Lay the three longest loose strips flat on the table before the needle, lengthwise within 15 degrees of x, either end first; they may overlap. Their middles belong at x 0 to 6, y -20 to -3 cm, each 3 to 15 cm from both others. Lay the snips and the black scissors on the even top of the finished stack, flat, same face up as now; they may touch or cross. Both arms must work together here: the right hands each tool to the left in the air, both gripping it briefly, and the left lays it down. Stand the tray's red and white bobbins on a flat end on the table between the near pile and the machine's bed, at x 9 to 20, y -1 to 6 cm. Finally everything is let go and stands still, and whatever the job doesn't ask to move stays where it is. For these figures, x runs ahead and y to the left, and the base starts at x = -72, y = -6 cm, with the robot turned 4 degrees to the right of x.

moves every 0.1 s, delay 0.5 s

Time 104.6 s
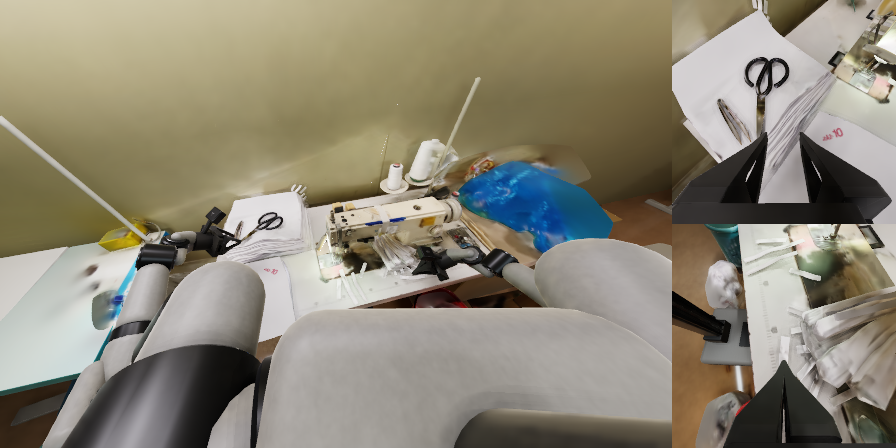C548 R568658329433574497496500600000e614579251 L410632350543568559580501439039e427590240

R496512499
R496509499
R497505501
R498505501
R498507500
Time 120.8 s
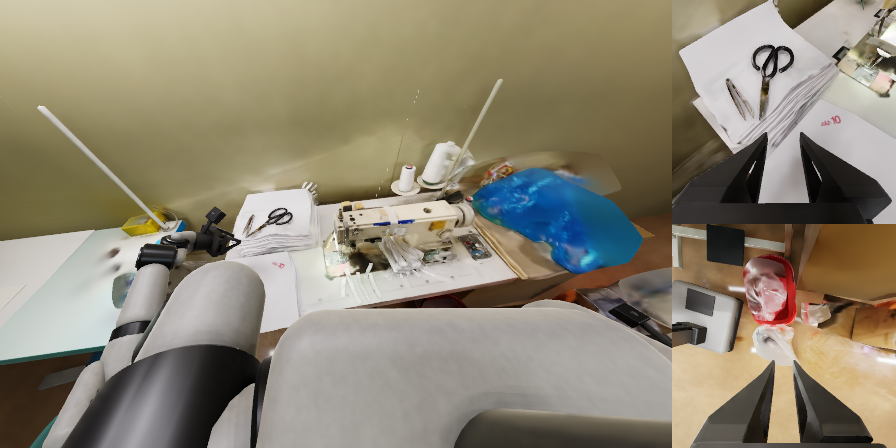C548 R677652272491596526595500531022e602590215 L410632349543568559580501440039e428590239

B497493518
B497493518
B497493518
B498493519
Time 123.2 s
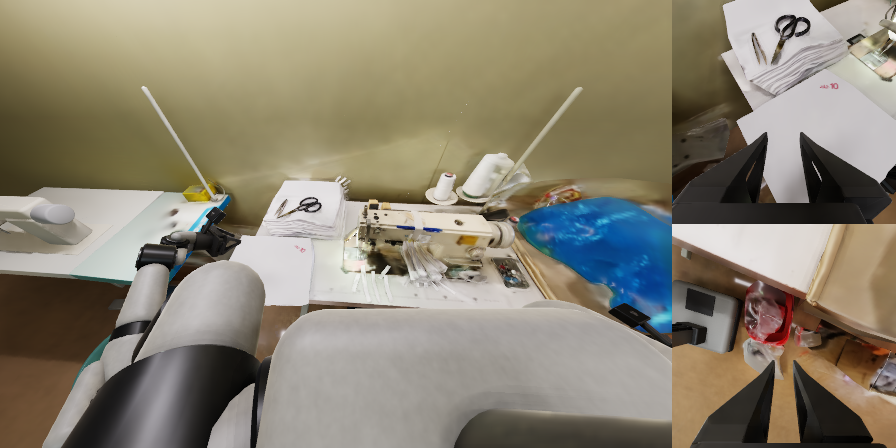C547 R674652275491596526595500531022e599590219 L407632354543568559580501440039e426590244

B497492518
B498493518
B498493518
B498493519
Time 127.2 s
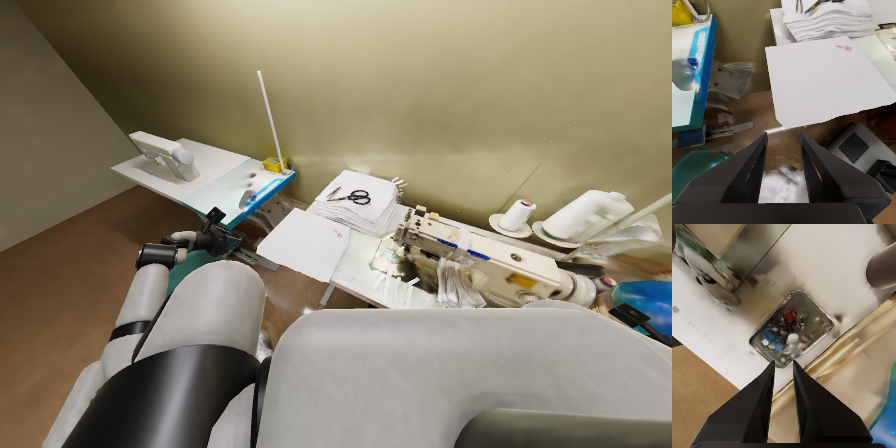C548 R673652269492596526596500529022e596590214 L407632354544568558579501438039e423590243

R502506503498504499500
R504514506494509498500
R506519509492512497500
R505511509495507498500
R507506507497505498500
R508510502496506498500e501504514
R503514503497505499500e500505514
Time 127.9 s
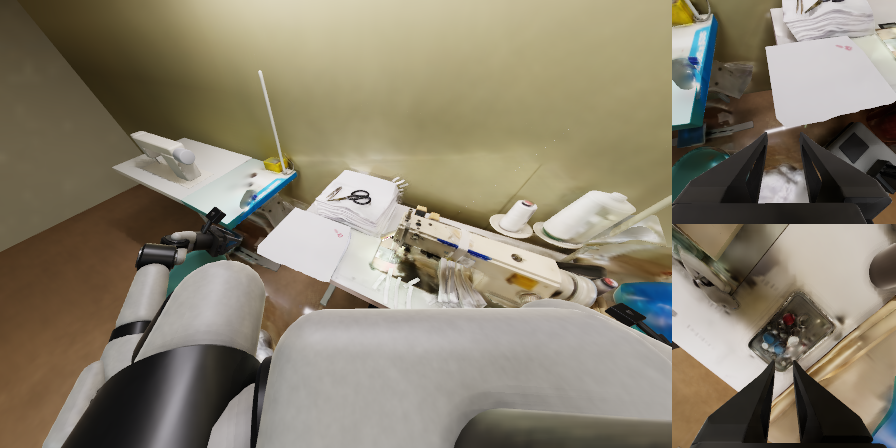C548 R673655269494597522597501522022e597590216 L407632354544568558579501438039e423590243

R502507503499504499500
R502506500499503499500
R502508499
R501509499
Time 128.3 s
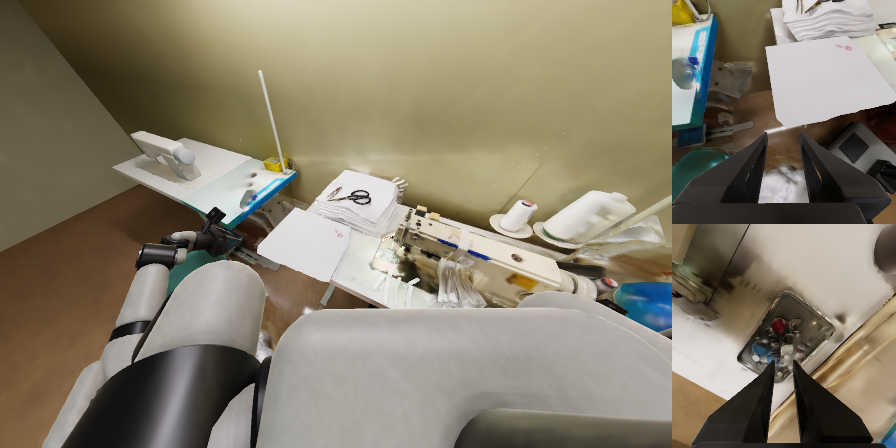C548 R674660272497599517599501515022e598591220 L407632354544568558579501438039e423590243

R501506499
R501505500
R501505501
R500504502
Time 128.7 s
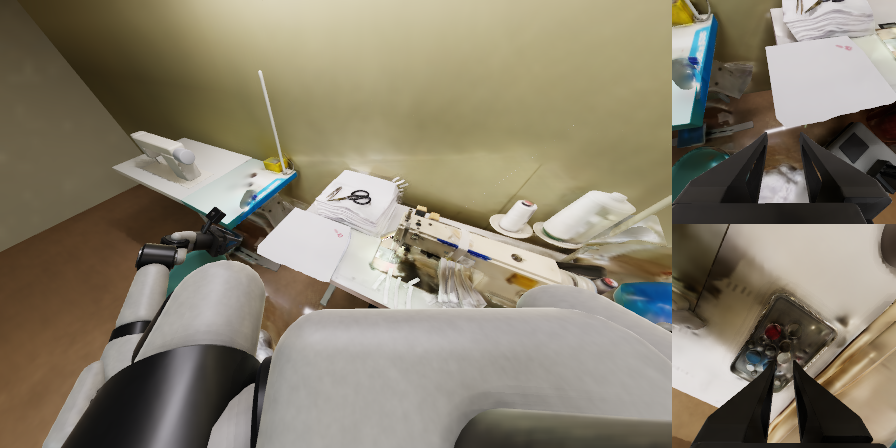C548 R675663274498599515599501512022e599592224 L407632354544568558579501438039e423590243

R501503502
R501502502
R501502501
hold
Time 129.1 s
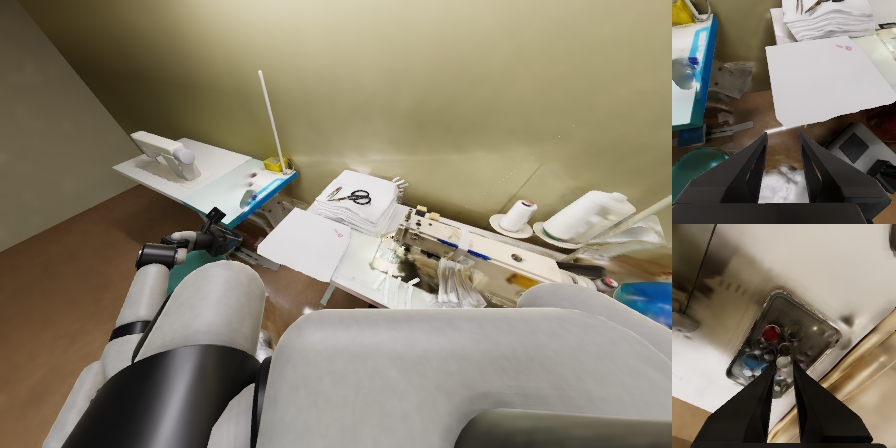C548 R675665274498599515599501510022e599592225 L407632354544568558579501438039e423590243

hold
hold
hold
hold
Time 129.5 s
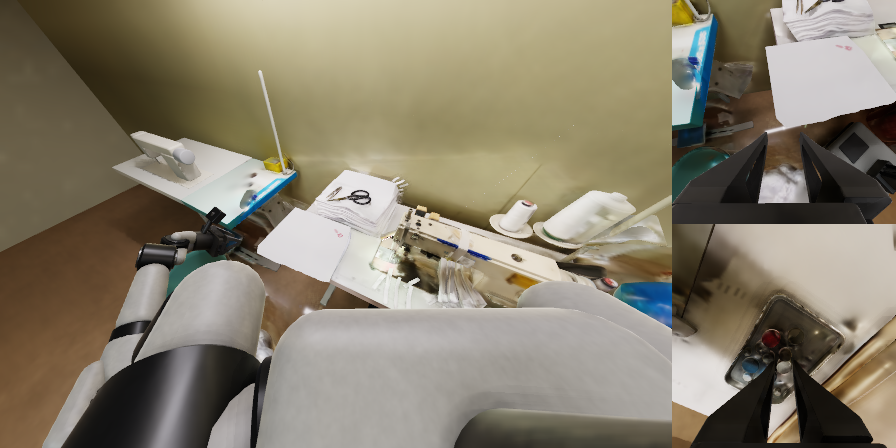C548 R675666275498599515599501510022e599592226 L407632354544568558579501438039e423590243

hold
hold
R500499500500500500478
R500499500500500500478
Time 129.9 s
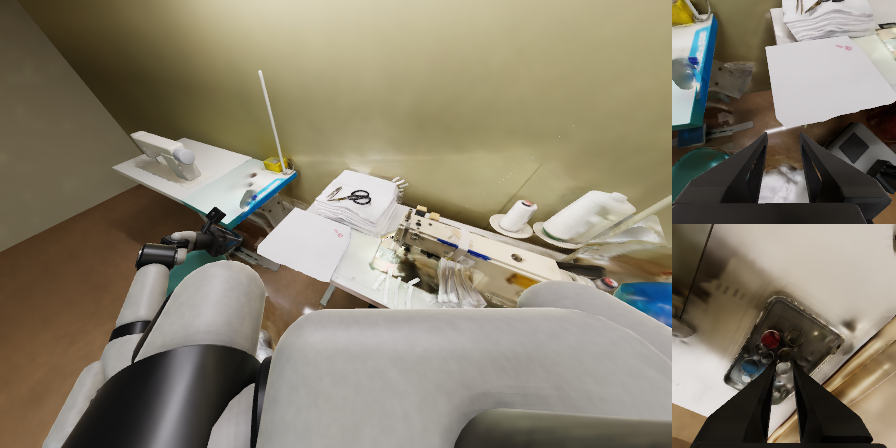C548 R675666275498599515599500510022e599592226 L407632354544568558579501438039e423590243

R500499500500500500490
R500499500500500500490
R500500500500500500490
hold
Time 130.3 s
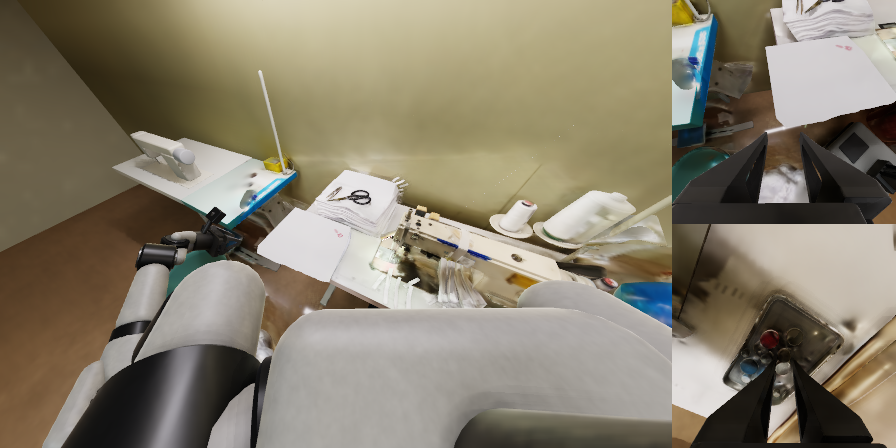C548 R675666275498599515599500510016e599592226 L407632354544568558579501438039e423590243

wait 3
R500496500
R500492500
R499485497
R499479495501500499490
R494483480505498498490
R488490469508496497490
R486500471505497499490
R484504472506497500490
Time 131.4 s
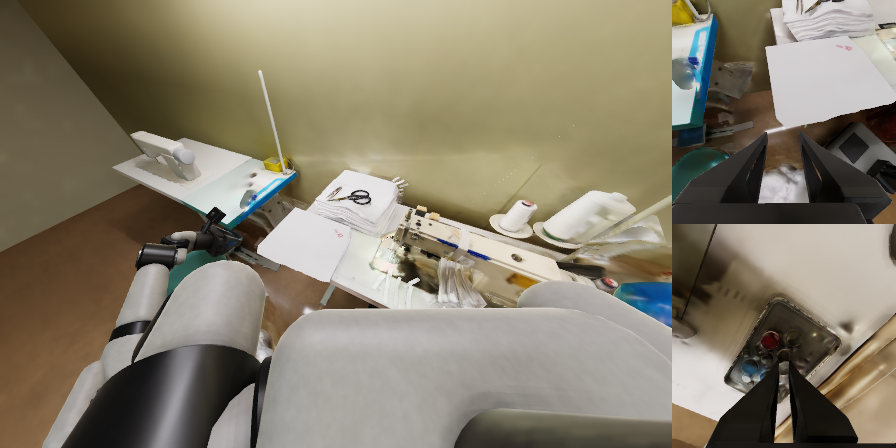C548 R675665275499599515599500511010e598592225 L407632354544568558579501438039e423590243

R485497475510494497490e466512482
R488494471510494495490e464513486
R472503479508492500490
R463502491507489501490
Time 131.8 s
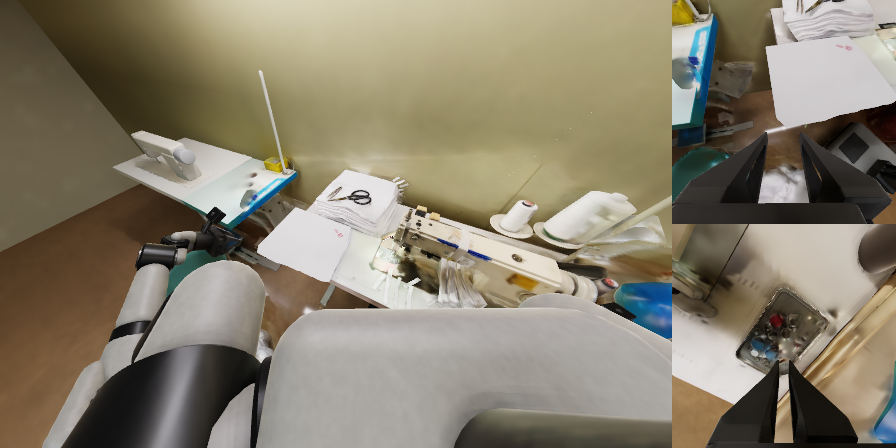C548 R673658268503598522599494514010e592594216 L407632354544568558579501438039e423590243

R474496499505491500490e476508498
R477496505503492501490e480510507
R472497516503490502490
R466498520503487502490
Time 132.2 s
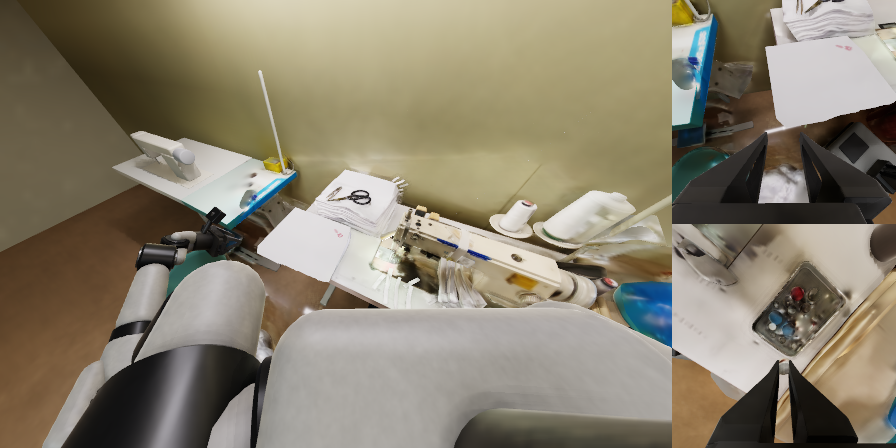C548 R668658258505594534597487522010e581598209 L407632354544568558579501438039e423590243

R477499512501491502490
R476500508501492503490e486506505
R470498513502490503490e483507507
R466497518503489502490
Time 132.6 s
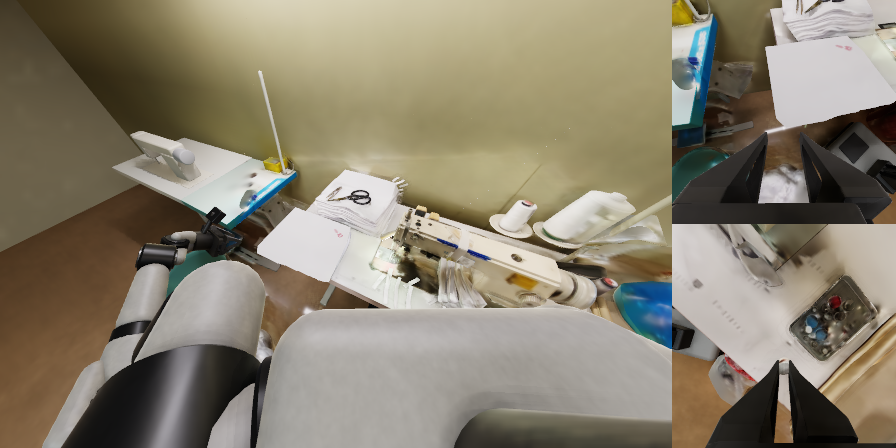C548 R656658258499592540593487533010e571601207 L407632354544568558579501438039e423590243

R479497513501491500490
R477499511501491501490
R470500510501489502490
R463500515501487503490e488502500
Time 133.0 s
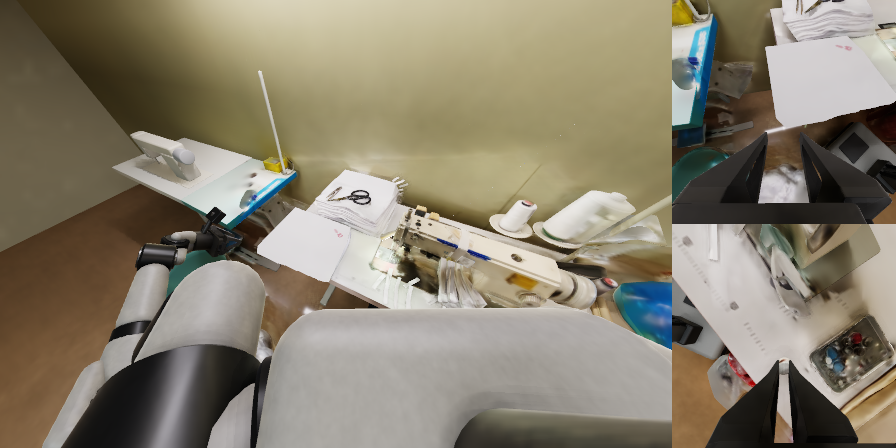C548 R645659263490591541588489546010e567602207 L407632354544568558579501438039e423590243

R477498510501492502490e491503503
R478498510501492502490
R471498514501489502490
R464498518502487502490
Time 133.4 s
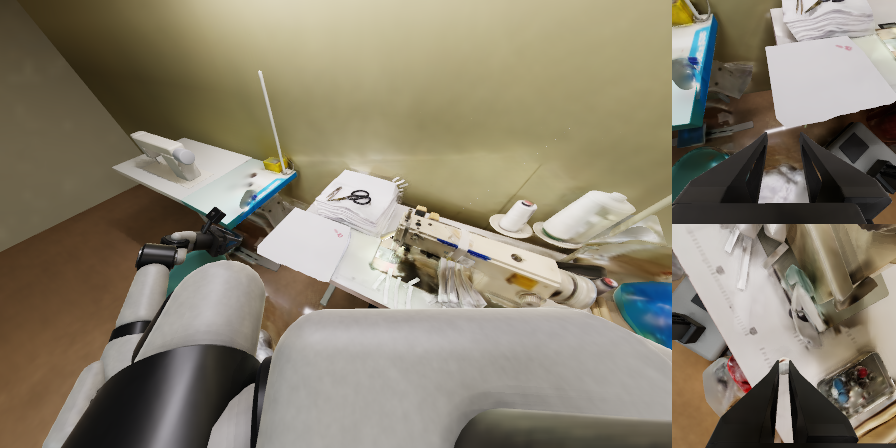C548 R633658271483589541580488559010e562603207 L407632354544568558579501438039e423590243

R477499509501492501490
R477500506500492501490
R471499510501489502490
R465498516502486502490
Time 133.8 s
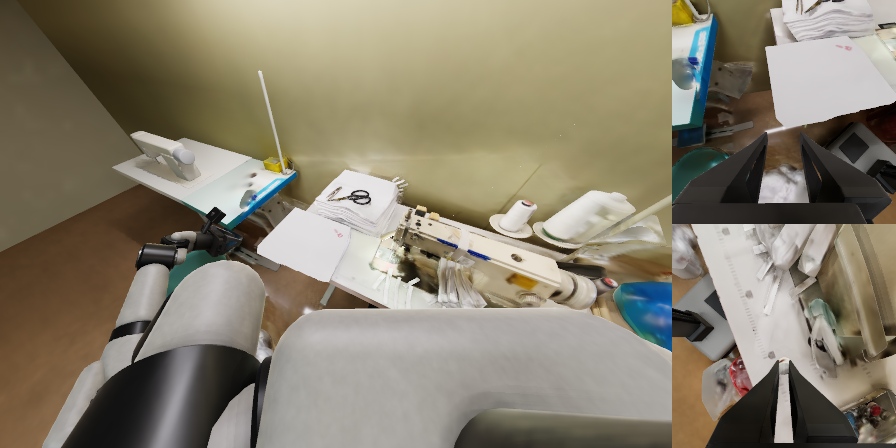C548 R624658275476588541573489567010e559604207 L407632354544568558579501438039e423590243

R479498509501491501490
R478498508500491501490
R471499511500489502490
R466498515501487502490e506496493
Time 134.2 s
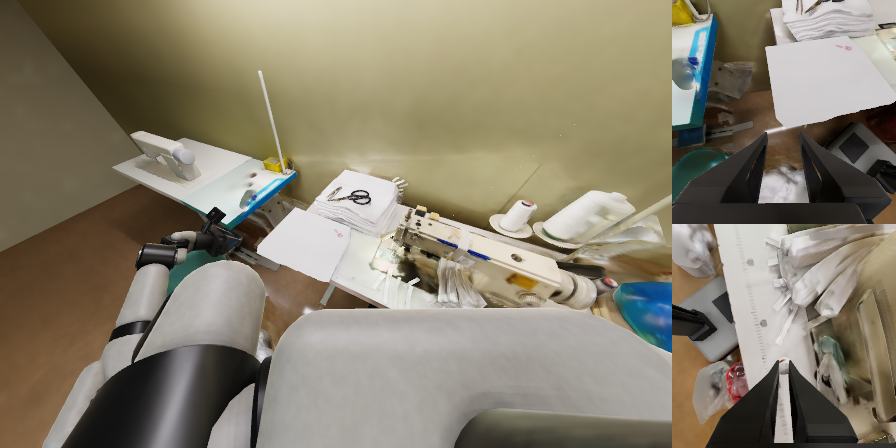C548 R614658281469587539563488576010e557604207 L407632354544568558579501438039e423590243

R479498509501491500490e508496493
R484499506501493500490
R484499506500494501490
R484498507501494500490
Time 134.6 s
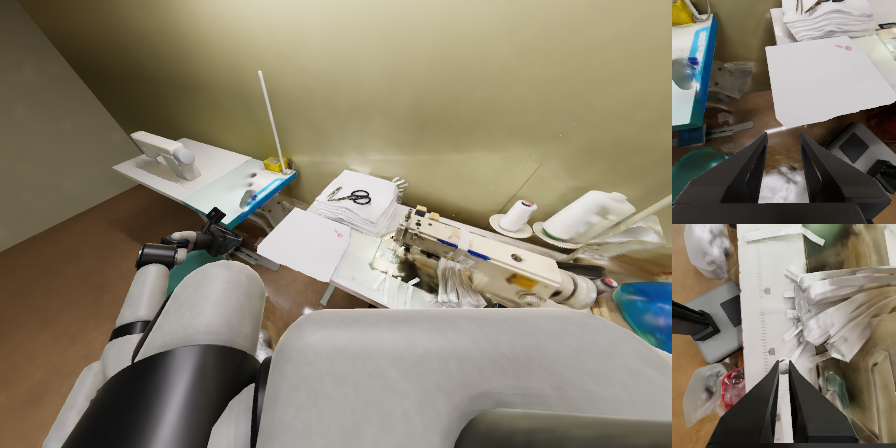C548 R603658286462585537553488584010e557604206 L407632354544568558579501438039e423590243

R488498506501495500490
R489499505500495500490e510496495
R491498504500496500490e512495494
R493497503500497500490
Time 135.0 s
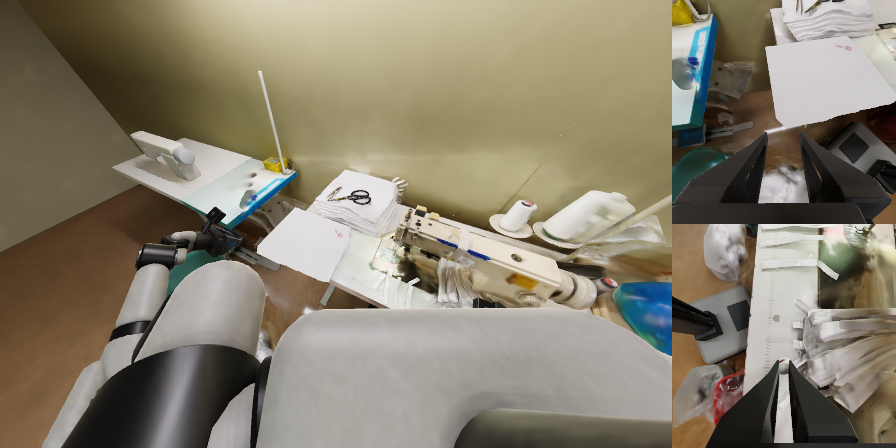C548 R593658290456583533542487590010e558604205 L407632354544568558579501438039e423590243

R493499502500497501490
R492499503
R492498503500497500490
R495498502
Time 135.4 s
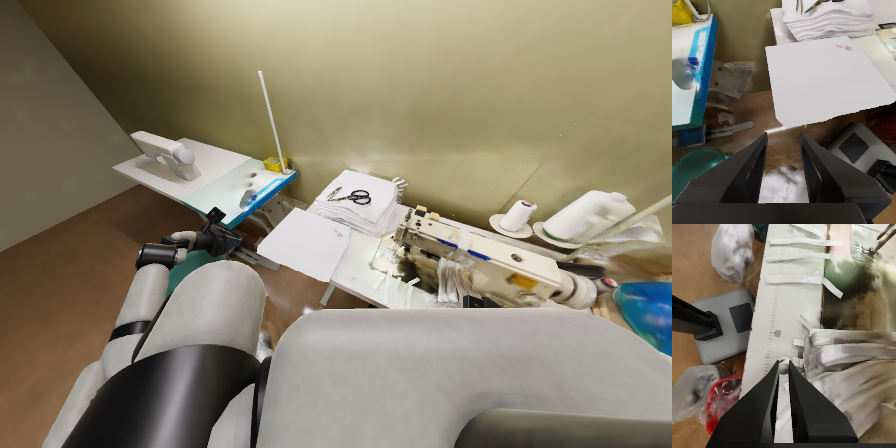C548 R588658293453583531536486592010e560603205 L407632354544568558579501438039e423590243

R498498500e507497497
Re506496496
hold
hold
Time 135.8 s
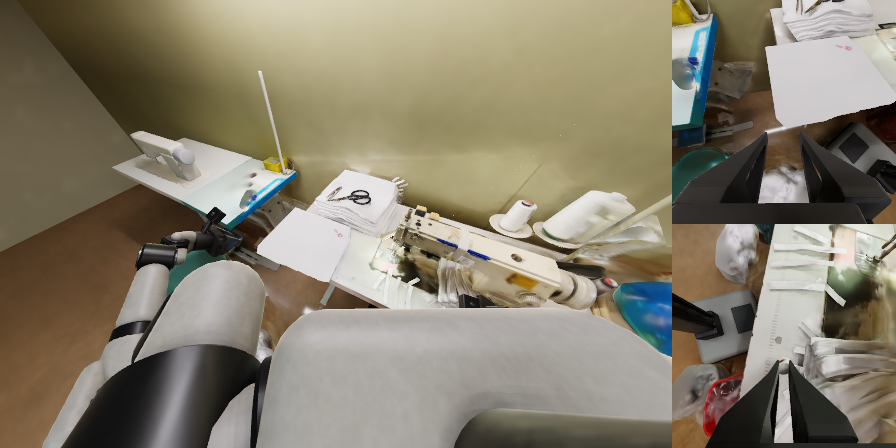C548 R586658294452583529533486593010e562603204 L407632354544568558579501438039e423590243

R498499500
R499499501
hold
hold
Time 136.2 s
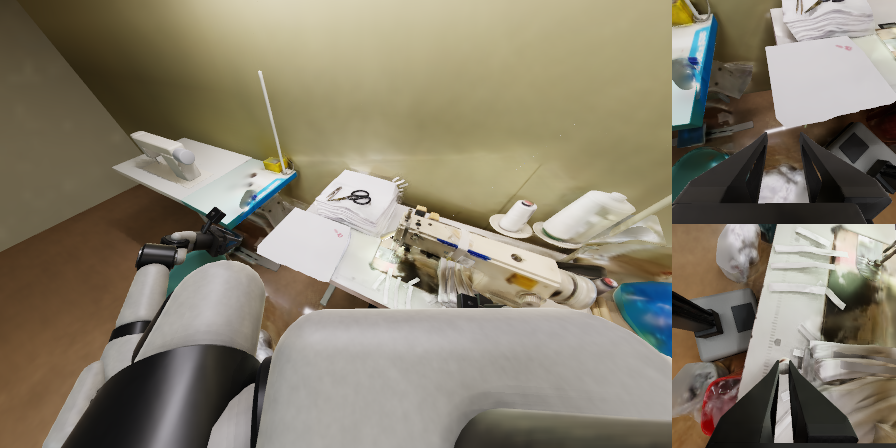C548 R585658294452583528531486594010e563602203 L407632354544568558579501438039e423590243

hold
R486499507501495501490
R473499513502490502490
R468498516502488501490
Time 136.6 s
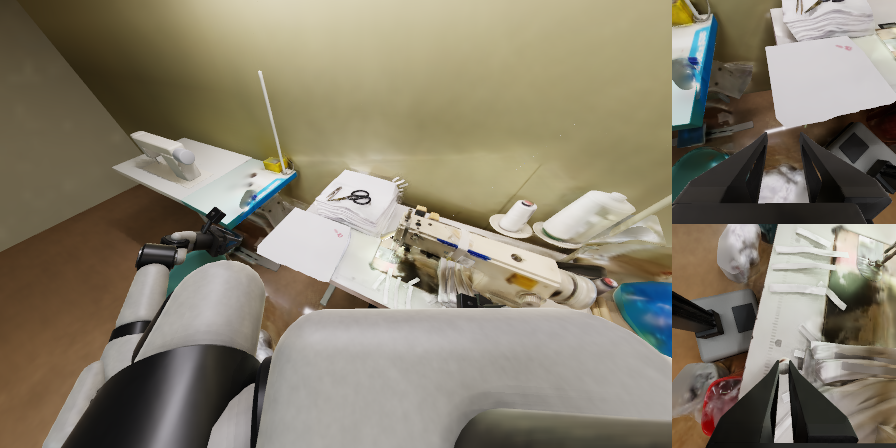C548 R585658294452583528531486594010e563602203 L407632354544568558579501438039e423590243

R483498511502492499490
R481498510501493498490e515497501
R475500511500492497490e517496501
R468499513500491497490
R483500508500495497490
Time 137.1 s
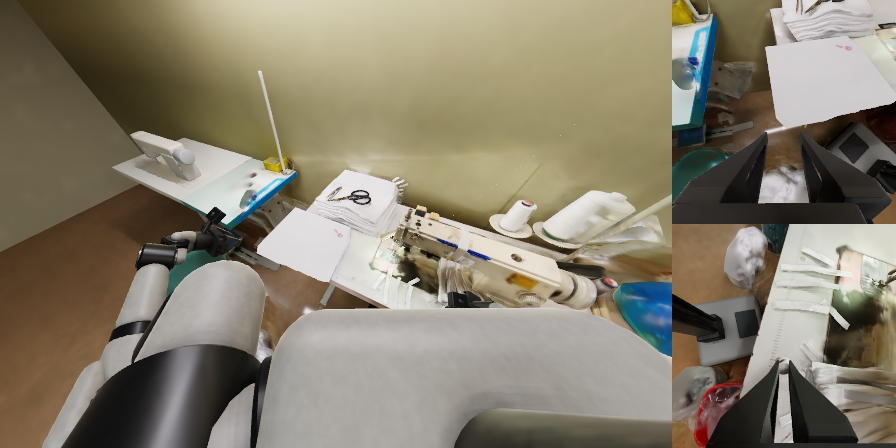C548 R577658297447581525525486596010e565602204 L407632354544568558579501438039e423590243

R482498511501496496490
R476500512500495494490e513499507
R467497514500494495490e517499510
R484498510500496495490
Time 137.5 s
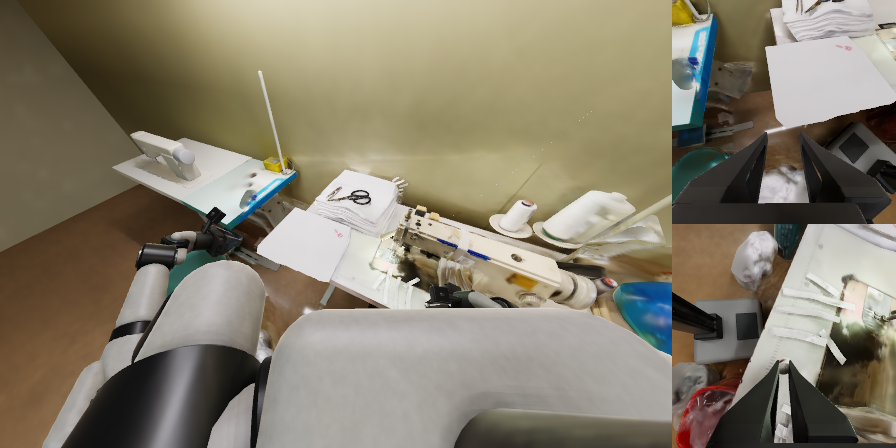C548 R566657302445581520513485598010e569602205 L407632354544568558579501438039e423590243

R483499510500496496490
R477501512500496495490
R468497515500494495490e516501521
R484497511500497495490e519498517
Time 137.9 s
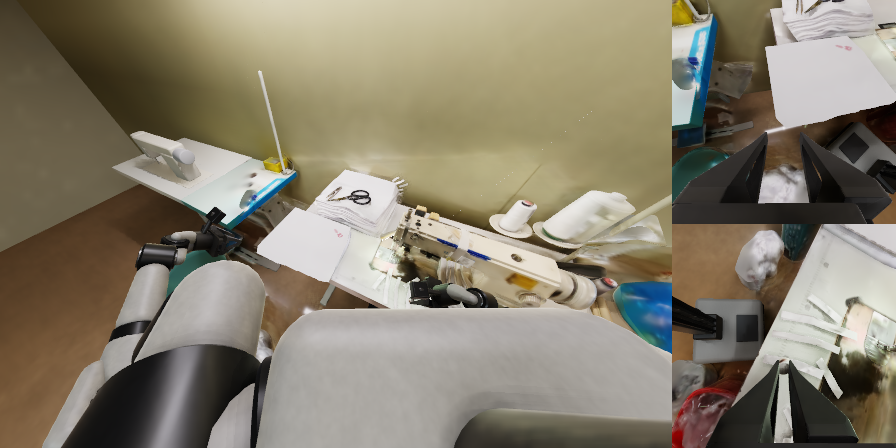C548 R555657306447583516506485599010e571603208 L407632354544568558579501438039e423590243

R485497512501496495490
R477500513501495494490
R468499514500494495490
R485499512500497496490e509500523
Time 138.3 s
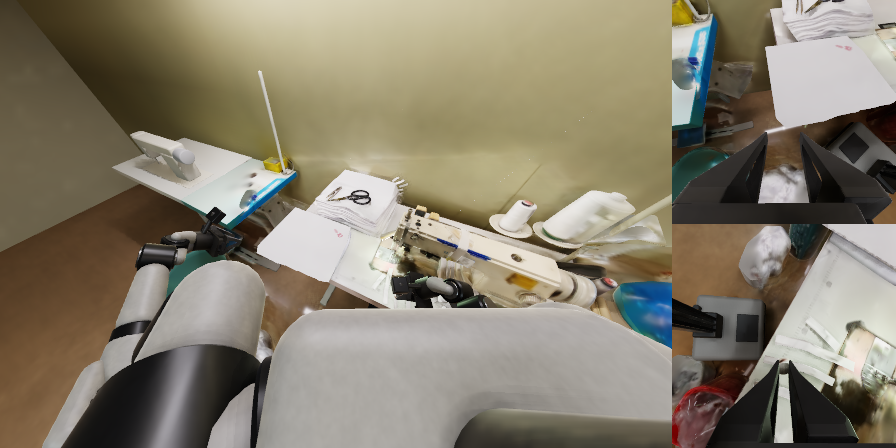C548 R544657310450586511499486599010e574604212 L407632354544568558579501438039e423590243

R483499512500497496490e510499525
R478501513500496494490
R469499515500494495490
R484498514500497496490
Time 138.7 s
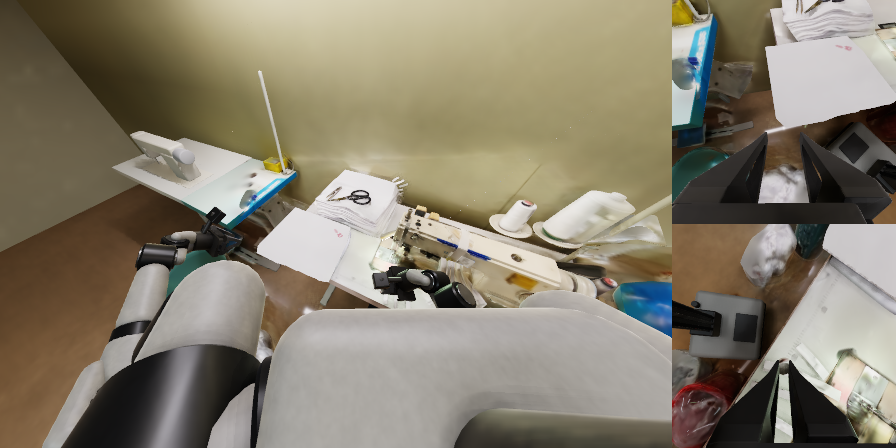C548 R533656314454588509491486599010e578604220 L407632354544568558579501438039e423590243

R488499520499500495490e500499532
R486501527498502493490e497499542
R487499526500500494490
R498497533500504494490
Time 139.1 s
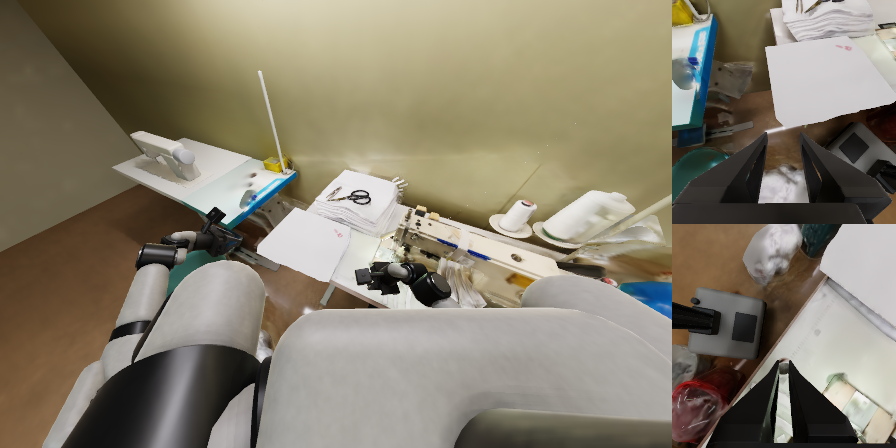C548 R522656318458591506485487598010e579605230 L407632354544568558579501438039e423590243

R504501535498508493490
R505503537497510493490e491493540
R501497525499505496490e500491530
R504496527499505496490
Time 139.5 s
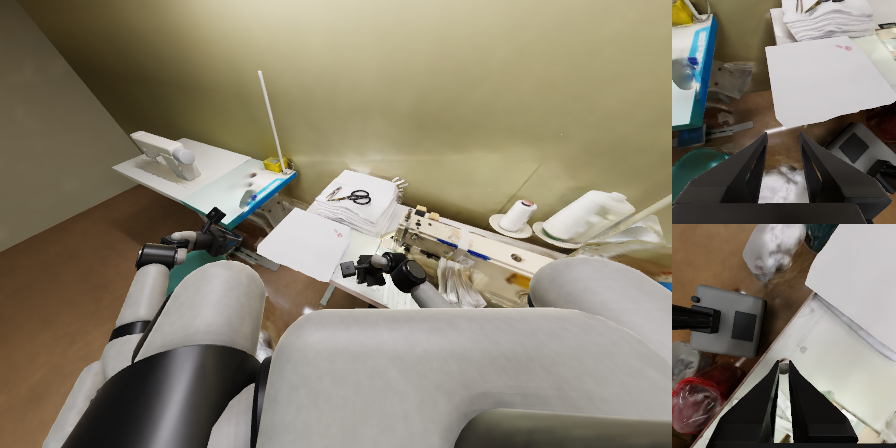C548 R515657325464593503483490598010e577606243 L407632354544568558579501438039e423590243

R506500532498508495490
R507502537497510494490
R505496529499507496490e496488529
R506497528499507496490e497485530
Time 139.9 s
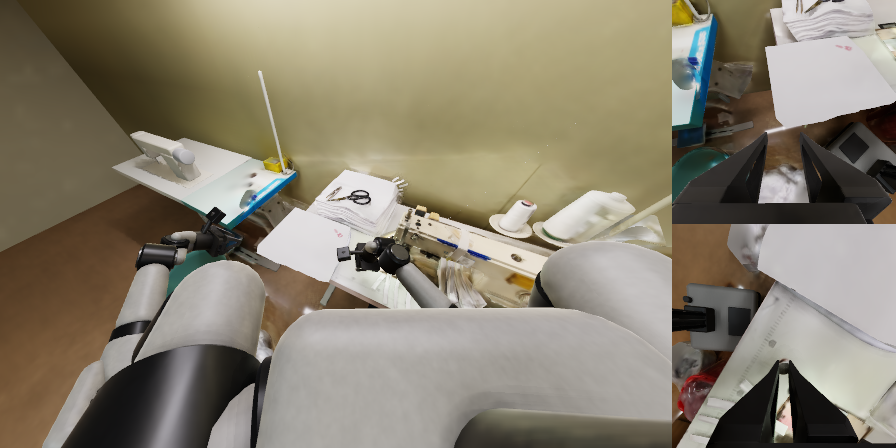C548 R516658337472596503493494600010e572605256 L407632354544568558579501438039e423590243

R507502529499507495490
R506503528499507496490
R502498523500505497490
R504501518500504497490e494488518
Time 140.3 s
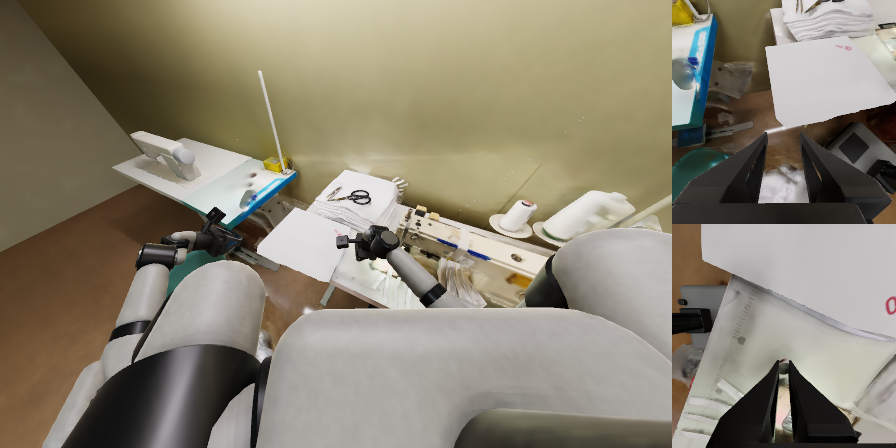C548 R517659348478597503503498600010e568603266 L407632354544568558579501438039e423590243

R504506513500503498490e497490515
R503507509500502499490
R501506507500502499490
R500503504
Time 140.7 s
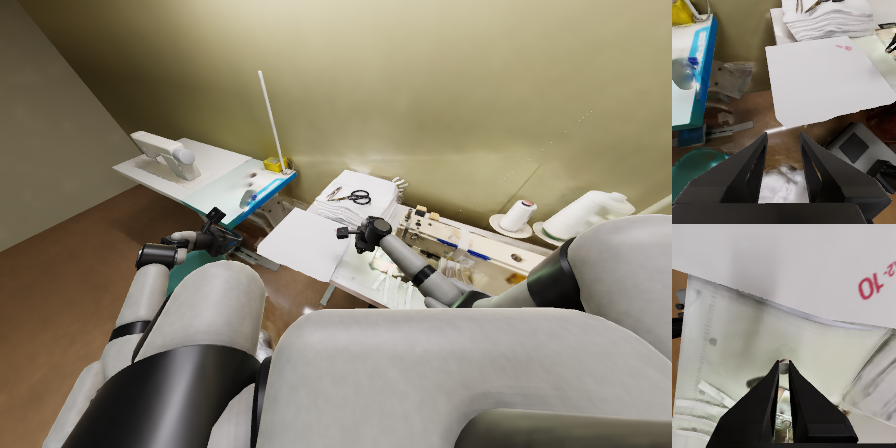C548 R519660357483599502511500599010e565598276 L407632354544568558579501438039e423590243

R500503503
R501505503
R502507502
R501506502e501496504
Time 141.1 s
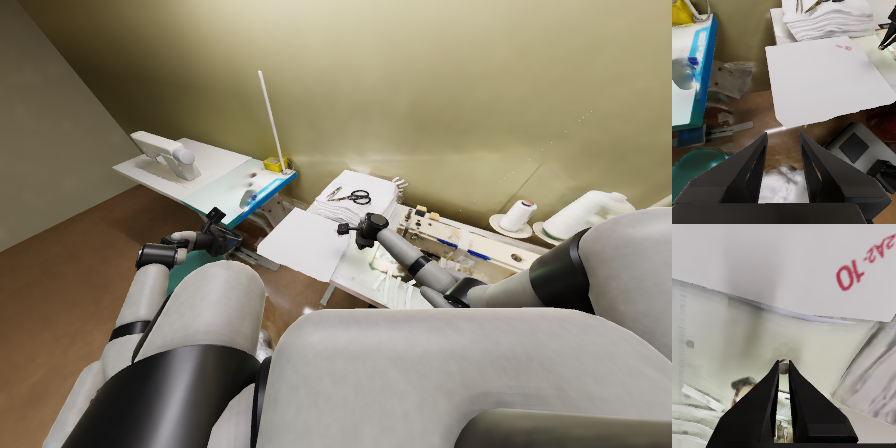C548 R521662362486599503515499599010e563595281 L407632354544568558579501438039e423590243

R500504501e501496504
hold
R501499502
R501500502
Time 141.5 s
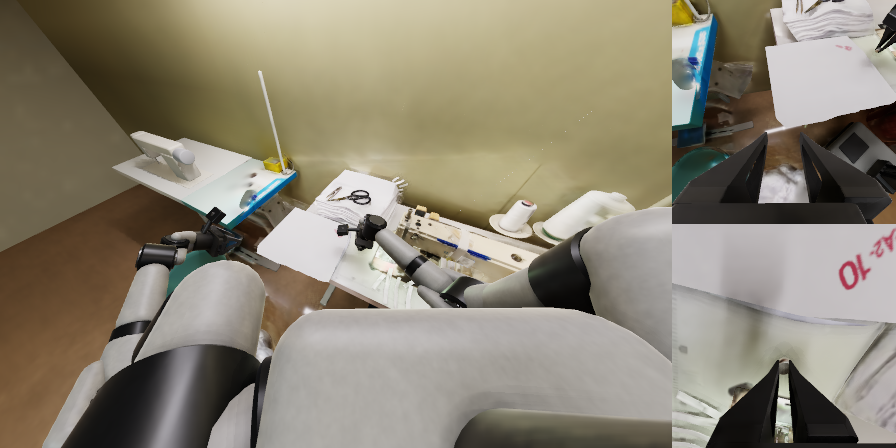C548 R521664363487599503517499599010e562595282 L407632354544568558579501438039e423590243

R501500502
hold
hold
hold
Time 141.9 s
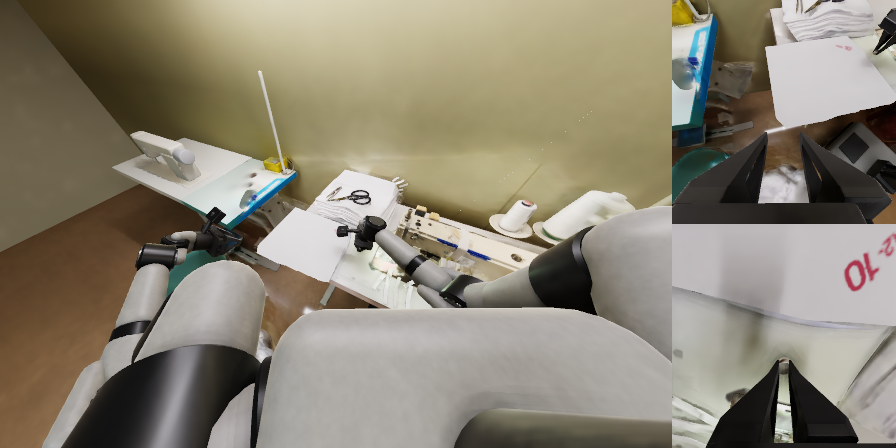C548 R520666363486599503517500599010e562595282 L407632354544568558579501438039e423590243

R501500500500500500514
R500499500500500500510
R500499500500500500508
hold
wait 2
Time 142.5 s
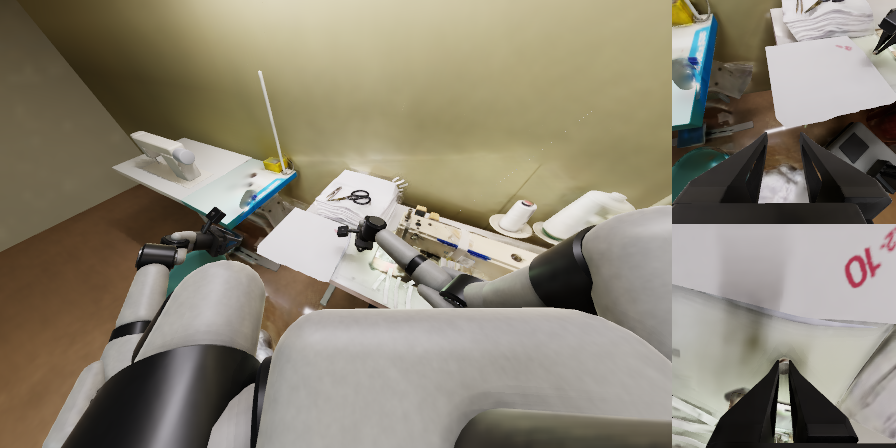C548 R520666363487599503517500599011e562595282 L407632354544568558579501438039e423590243

R501495500
R501491500
R502483494500498499500
R503479487500496498500
R503485475501493496500
R506493466502491494500
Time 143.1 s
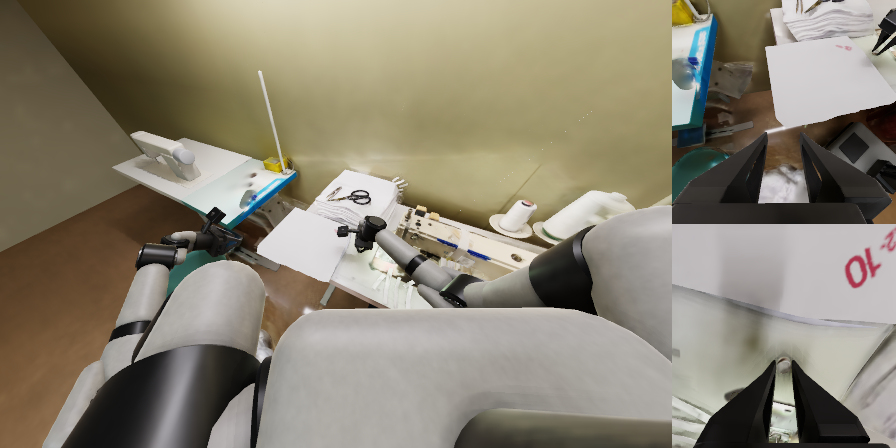C548 R521666363486599503517499599019e563595282 L407632354544568558579501438039e423590243

R504498466501491495500e530492492
R506502464500491495500e529489494
R508499467502491494500
R507495468503491494500
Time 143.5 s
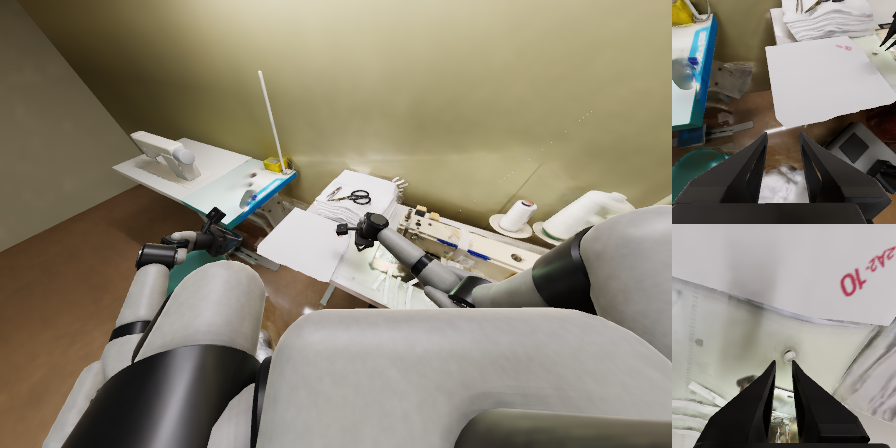C548 R520659360487599503511498599019e567594281 L407632354544568558579501438039e423590243

R513498467502492495500
R523500469501494496500
R527501474501496497500e531483490
R527503474501497498500e530482488
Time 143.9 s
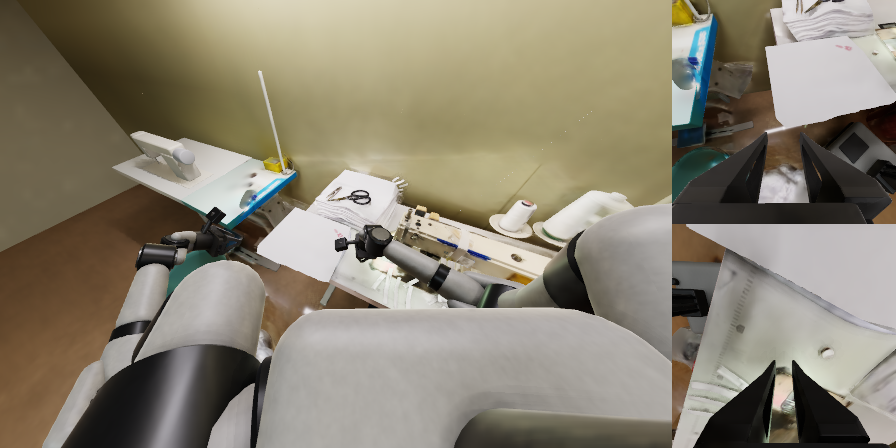C548 R521658345493600503497496600019e578592276 L407632354544568558579501438039e423590243

R531502477500498499500
R535500481500499499500
R524502485
R522503482499499499500
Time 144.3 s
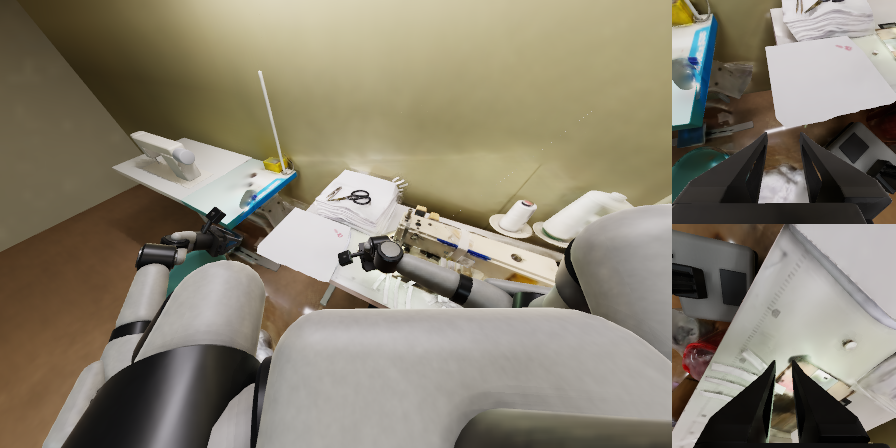C548 R526657332499600507484493598019e590588271 L407632354544568558579501438039e423590243

R524500482501498501500
R532501478500498500500
R525504483
R521502484499499499500
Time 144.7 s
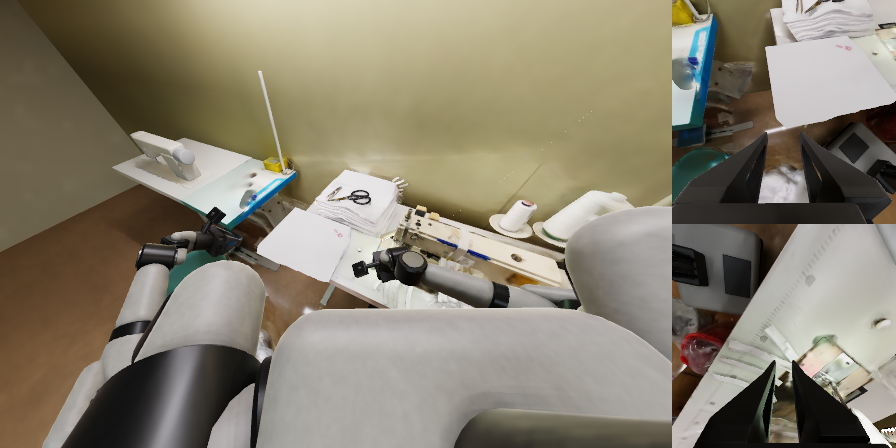C548 R537657326500600508482492598019e599582265 L407632354544568558579501438039e423590243

R524499483500498501500e518473492
R533501478e521464491
R525502484499499498500
R521500484
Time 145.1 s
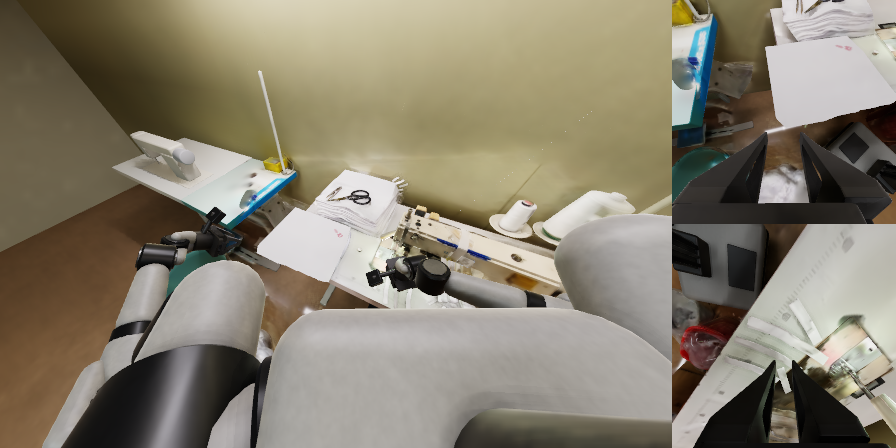C548 R547657319500600508480492598019e607576259 L407632354544568558579501438039e423590243

R521499481500497501500
R534501477
R525502483
R522500484500499499500e504472501
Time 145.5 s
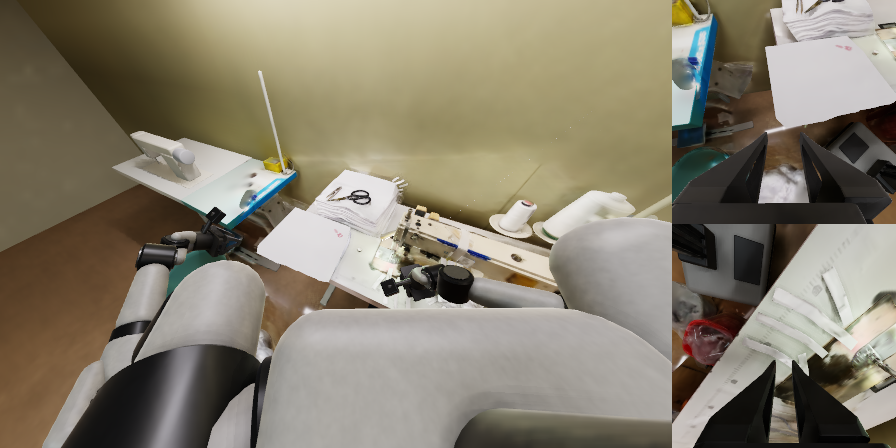C548 R558658313500600508478492597019e614566255 L407632354544568558579501438039e423590243

R522499483501497501500e504468500
R537500482
R529500490
R523500486499499499500
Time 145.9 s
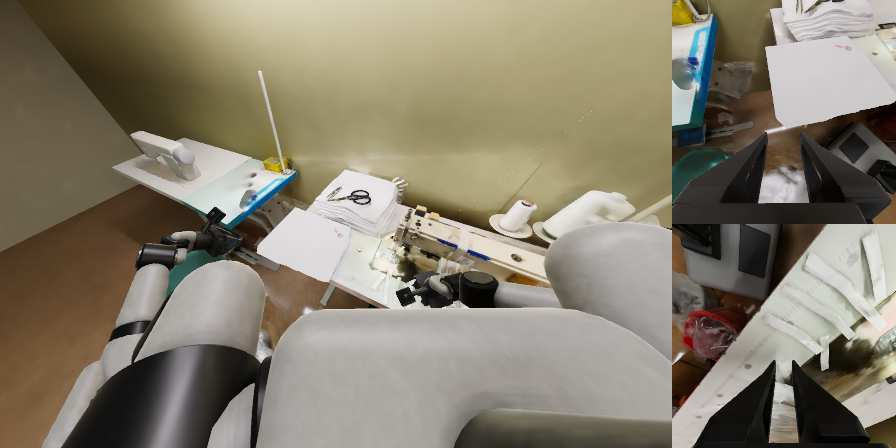C548 R569658305502600508476493597019e618554253 L407632354544568558579501438039e423590243

R525501482
R537502477500499498500
R526502481
R521502481498499500500
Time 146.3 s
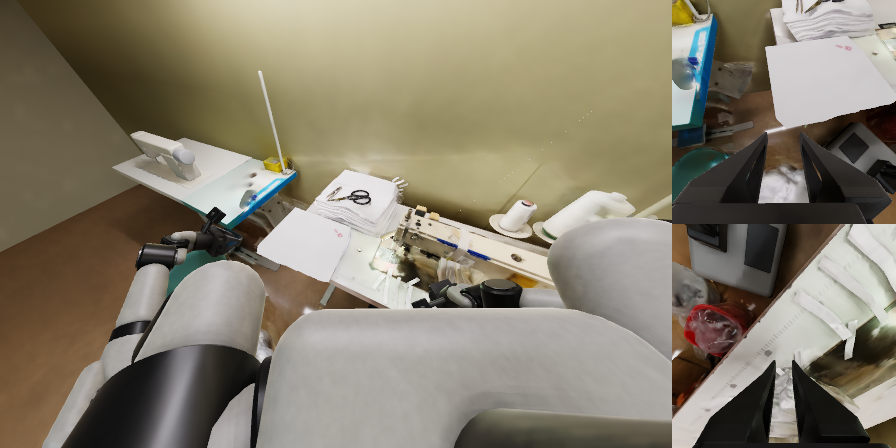C548 R576658300500600509473491596019e620545252 L407632354544568558579501438039e423590243

R524501481
R536502476499499498500
R526502481
R522501483
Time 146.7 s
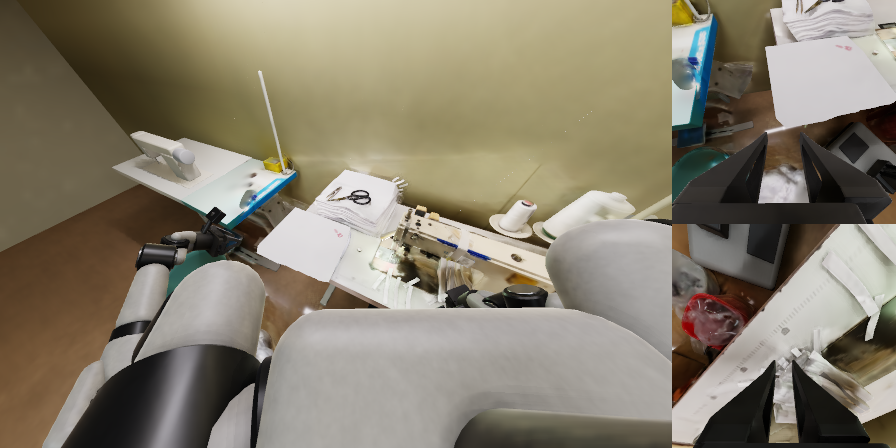C548 R586657295500599511470490595019e620537251 L407632354544568558579501438039e423590243

R527500483500499501500
R537500478
R526500484
R522499488500500501500
